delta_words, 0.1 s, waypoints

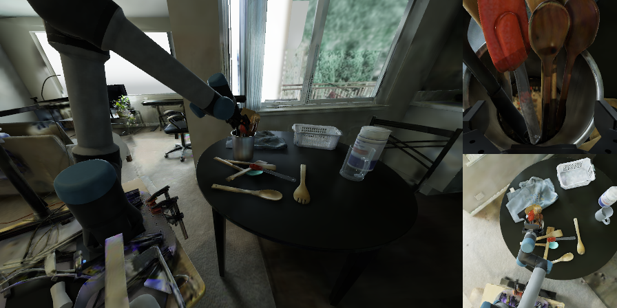R 45 250 790, 37 85 38, 77 -5 -64, 85. Camera 444, -1 46 89, 100 3 0

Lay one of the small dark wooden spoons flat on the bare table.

R right 7 down 11 away 3 tipaway 3 tipright 2 close 40
